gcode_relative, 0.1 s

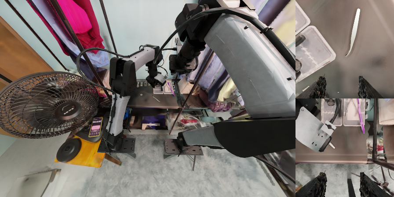R 274 -131 323, 48 0 -88, 0 -100 -1, 37. L 386 -37 142, 1 -15 -99, -81 58 -9, 36. Camera -96 -4 564, 64 3 -77, 3 -100 -2

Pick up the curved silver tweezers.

T1 G91 G1 X0.0 Y0.0 Z0.0 A0.0 B0.0 C0.0 S36.2
T2 G91 G1 X-0.2 Y-4.3 Z-4.0 A0.2 B0.1 C-2.1 S25.6
